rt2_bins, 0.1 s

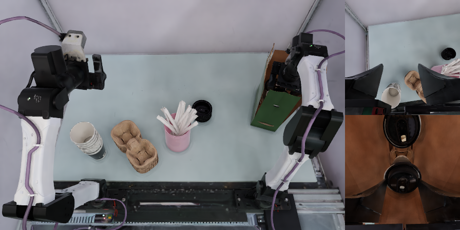R 370 -390 202, 29 -10 -95, -31 -95 0, 71. L 311 282 395, 88 -12 -46, -14 -99 -2, 83. Camera -171 7 957, 50 3 -86, 1 -100 -3

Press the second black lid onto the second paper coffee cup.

0 128 128 128 128 128 128 50 121 137 129 128 130 135 0
